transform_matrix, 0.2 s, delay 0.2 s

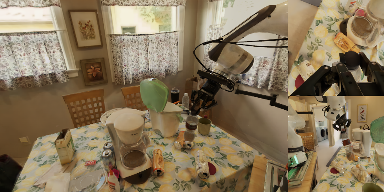R 403 -69 343, 27 61 -74, 96 -14 24, 30. Camera 156 550 687, 64 -67 -37, -74 -67 -7
matrix: -0.039 0.961 0.273 0.403 0.781 -0.141 0.609 -0.069 0.624 0.237 -0.745 0.343; gripper: 0.030

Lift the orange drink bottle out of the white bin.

matrix: 0.019 1.000 0.010 0.431 0.611 -0.019 0.791 0.001 0.791 -0.009 -0.611 0.294; gripper: 0.000
